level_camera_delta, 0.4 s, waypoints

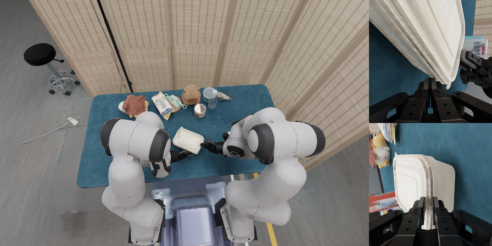R 116 1094 468, -77 53 34, 48 85 -24, 10. L 28 1115 418, 84 47 27, 45 -88 14, 1. Camera 1171, 0 87 50, 100 0 0

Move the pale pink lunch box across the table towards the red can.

R489486492487497508490 L507499508500499499499
